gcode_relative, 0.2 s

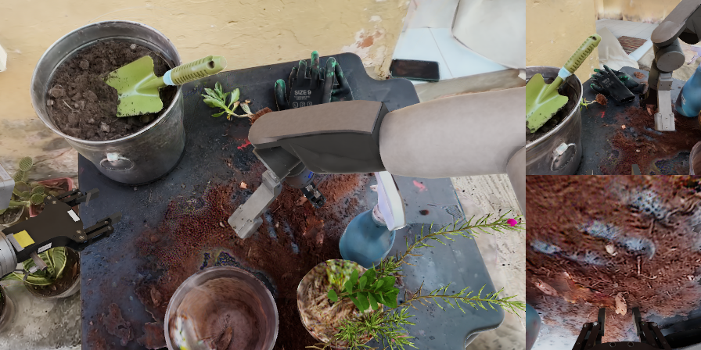R 463 -142 15, 9 -29 -95, 94 33 -1, 31. L 454 206 204, 41 -78 -48, -89 -46 0, 48. Camera 123 54 860, 43 -13 -89, -28 -96 0

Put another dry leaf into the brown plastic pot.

T1 G91 G1 X0.6 Y-0.5 Z-3.7 A0.0 B0.0 C0.0 S31.7
T2 G91 G1 X0.0 Y0.0 Z0.0 A0.0 B0.0 C0.0 S48.2
